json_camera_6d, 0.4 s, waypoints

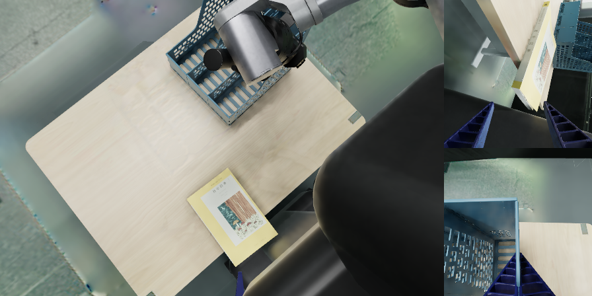R 162 -238 796, 47 -30 83, 69 72 -13, 3. L 44 342 907, 0 -83 56, 0 -56 -83, 66. Camera 978, 0 -17 -99
{"right": {"position": [0.162, -0.238, 0.796], "rotation": [0.558, -0.631, -0.539, 0.687, 0.715, -0.127], "gripper": 0.003}, "left": {"position": [0.044, 0.342, 0.907], "rotation": [-1.000, 0.003, -0.004, 0.001, -0.561, -0.828], "gripper": 0.066}}

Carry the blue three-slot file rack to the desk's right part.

{"right": {"position": [0.158, -0.236, 0.786], "rotation": [0.555, -0.627, -0.547, 0.689, 0.715, -0.121], "gripper": 0.050}, "left": {"position": [0.045, 0.309, 0.921], "rotation": [-1.000, 0.009, 0.003, -0.008, -0.551, -0.835], "gripper": 0.066}}
